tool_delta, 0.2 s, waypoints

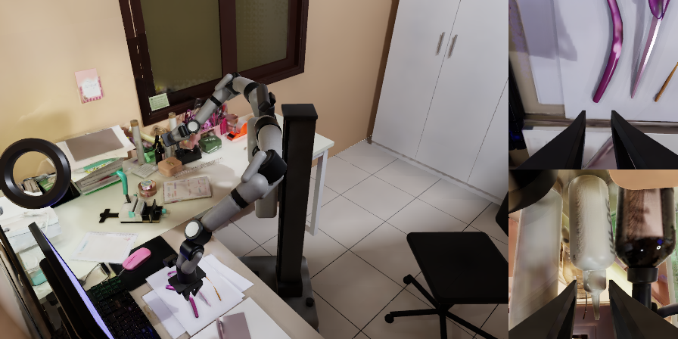R -460 998 1722, -53 60 60, -75 -1 -66, 31. L -207 1018 772, 0 100 0, 73 0 68, 24. Base. Camera 1111, 0 56 83, 100 0 0

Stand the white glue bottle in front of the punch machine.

R500500505500500500501 L500500500500500500502 B500500500
